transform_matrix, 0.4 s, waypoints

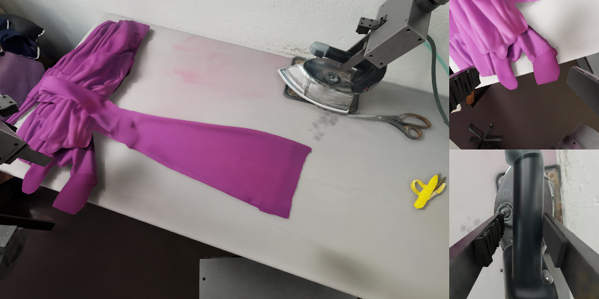R 648 -142 132, 15 28 -95, 88 -47 0, 39. L 426 540 161, 4 0 -100, -62 -79 -2, 96. Camera 239 182 551, 39 -3 -92, -3 -100 2
right matrix: 0.443 0.884 0.152 0.648 0.839 -0.468 0.278 -0.142 0.317 0.004 -0.948 0.132; gripper: 0.039
left matrix: 0.784 -0.619 0.044 0.426 -0.619 -0.785 -0.004 0.540 0.037 -0.024 -0.999 0.161; gripper: 0.096

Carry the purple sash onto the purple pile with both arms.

right matrix: 0.503 0.848 0.170 0.637 0.803 -0.530 0.273 -0.135 0.321 -0.001 -0.947 0.200; gripper: 0.037
left matrix: 0.954 -0.279 0.113 0.443 -0.285 -0.958 0.039 0.511 0.097 -0.069 -0.993 0.160; gripper: 0.074
